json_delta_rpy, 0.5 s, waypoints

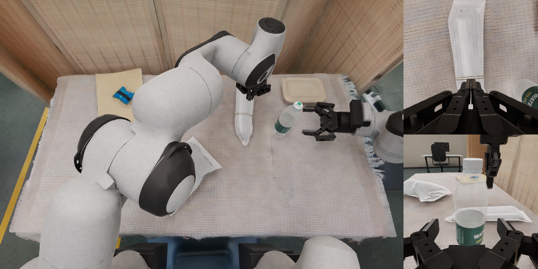R 508 -380 138, 18 95 -24, 98 -18 2, 85. L 613 -188 140, 0 -2 -100, -19 -98 2, 1. Camera 144 -14 873, 39 2 -92, 0 -100 -2

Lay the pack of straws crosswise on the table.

{"right": {"position": {"x": 0.3, "y": -1.2, "z": -0.1}, "rotation": {"roll": -0.1, "pitch": 0.1, "yaw": -0.1}}, "left": {"position": {"x": 5.3, "y": 1.5, "z": -42.9}, "rotation": {"roll": 0.8, "pitch": 0.3, "yaw": 2.5}, "grip": 0.78}}
